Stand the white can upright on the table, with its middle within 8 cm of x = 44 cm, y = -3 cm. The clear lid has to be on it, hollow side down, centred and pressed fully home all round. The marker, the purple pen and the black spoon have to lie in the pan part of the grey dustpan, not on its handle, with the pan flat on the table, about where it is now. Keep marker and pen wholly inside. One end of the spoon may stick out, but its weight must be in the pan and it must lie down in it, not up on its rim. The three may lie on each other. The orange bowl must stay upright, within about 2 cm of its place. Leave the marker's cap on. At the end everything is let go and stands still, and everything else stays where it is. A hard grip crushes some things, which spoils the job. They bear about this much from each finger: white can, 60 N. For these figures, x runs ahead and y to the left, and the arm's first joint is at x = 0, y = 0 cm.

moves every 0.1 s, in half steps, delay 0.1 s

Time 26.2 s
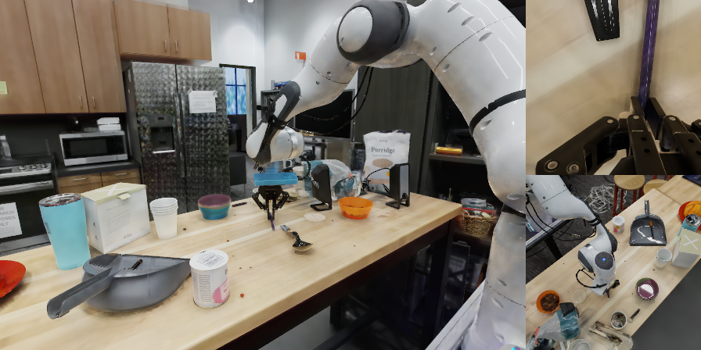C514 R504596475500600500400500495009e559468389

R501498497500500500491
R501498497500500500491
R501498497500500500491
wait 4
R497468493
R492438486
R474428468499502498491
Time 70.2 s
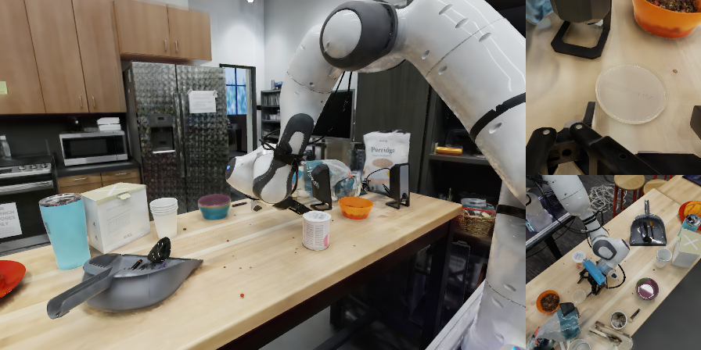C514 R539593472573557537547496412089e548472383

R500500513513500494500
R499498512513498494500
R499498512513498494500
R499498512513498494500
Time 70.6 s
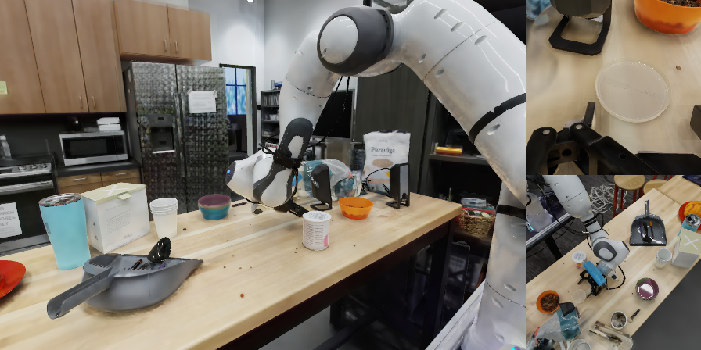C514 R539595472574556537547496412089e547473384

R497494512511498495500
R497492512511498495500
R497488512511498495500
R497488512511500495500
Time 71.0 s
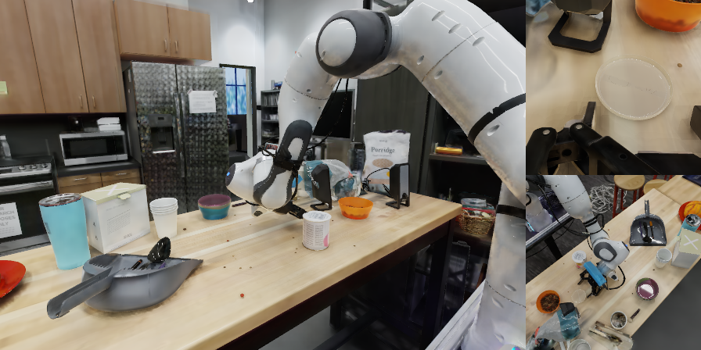C514 R539595472574556537547496412089e547474384

R499488512511500495500
R499488512511500495500
R500488509509500496500
R500490504507500497500
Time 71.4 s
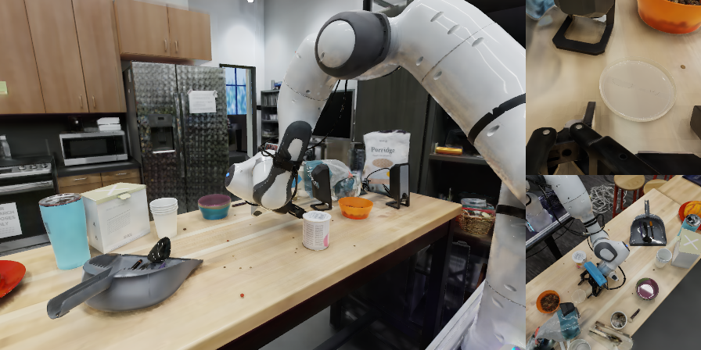C514 R538595473574554539548499412089e546474384

R501494502
R503496501
hold
hold
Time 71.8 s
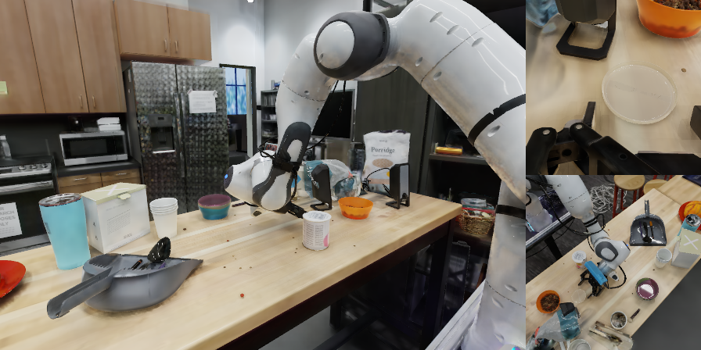C514 R538594474575552540548500412089e546475383

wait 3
R510508508
R521514517
R521516517
R524516518
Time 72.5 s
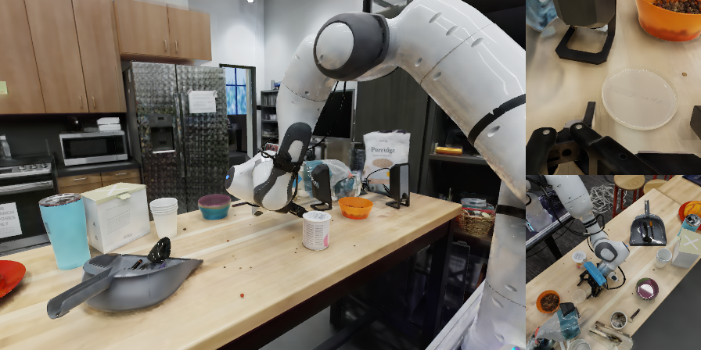C514 R541594475576551540547500412089e546475384

R522514519
R516512515
R514510516498498505500
R513510514498498505500
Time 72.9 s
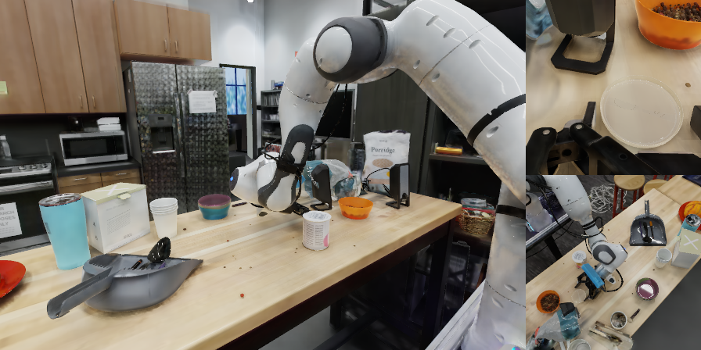C514 R544594477577550540547500412089e546476385

R515512513496498506500
R511512510496496506500
R512510508496496506500
R515506504496496506500
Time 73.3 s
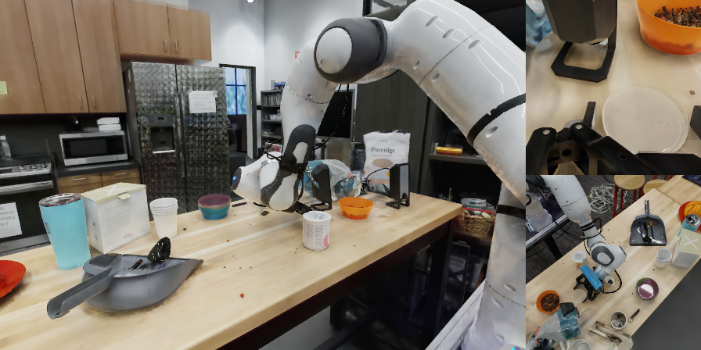C514 R546594478577550540547500412089e547476385

R514506502496498506500
R513506499496498506500
R509506496496496506500
R505508496496496506500
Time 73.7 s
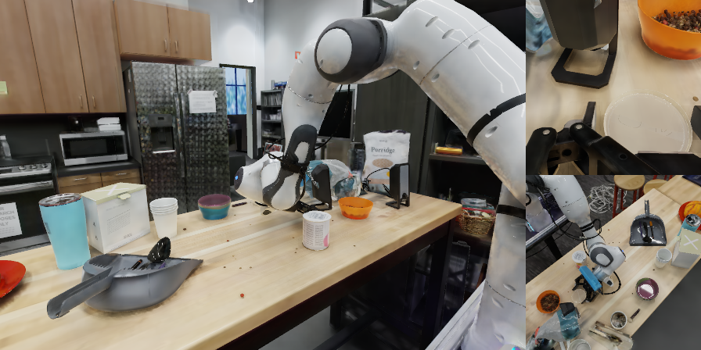C514 R547594479577550540546500411089e547476386

R504508494494496507500
R504508494494498507500
R506504493496498506500
R504498494
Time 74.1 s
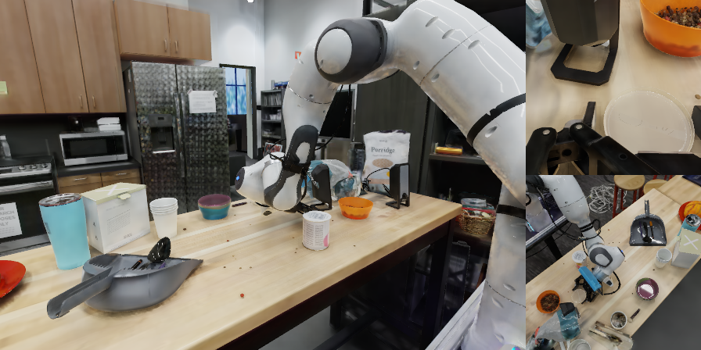C514 R547596479576551541547500412089e548475386

R502494495
R500494496
R498496496
hold
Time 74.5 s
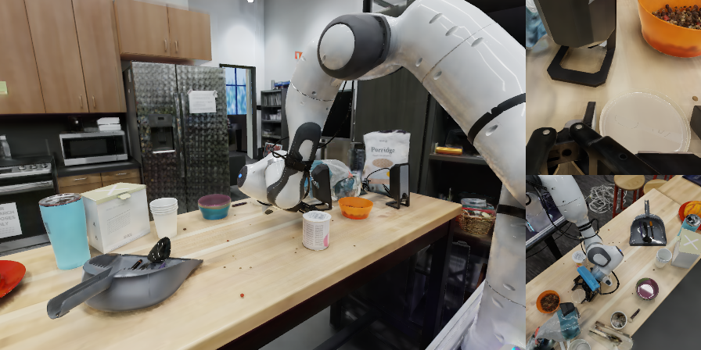C514 R548595478575553541547500412089e549474386

hold
hold
hold
hold
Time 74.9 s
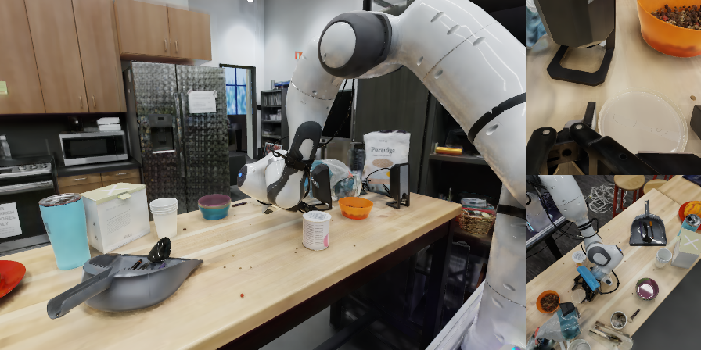C514 R547595478574553541548500412089e549473385

hold
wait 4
R499500503499500498471
R499500503499500498471
R499500503500500500473
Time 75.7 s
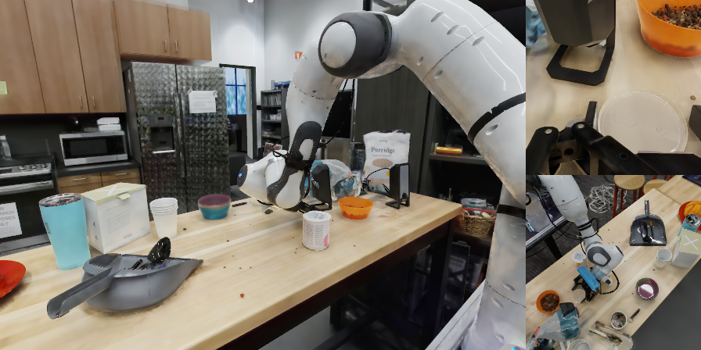C514 R548595478574553541548500412078e549473386

R499502503502500499482
R499502503502500499482
R499502503502500499482
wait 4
R500478500
R499456498
R482432484497502503490
